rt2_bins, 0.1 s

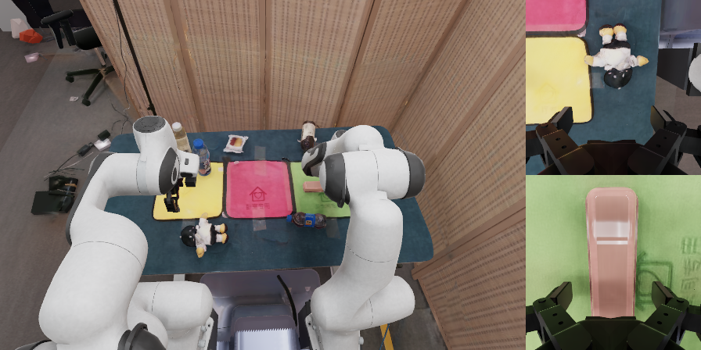R 538 -301 20, 0 1 -100, -100 -3 0, 85. L 324 257 302, -2 2 -100, -100 -1 2, 85. Camera -133 17 1120, 55 -3 -83, -2 -100 2

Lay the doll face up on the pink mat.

0 128 128 130 128 128 128 0 128 127 126 128 128 128 0
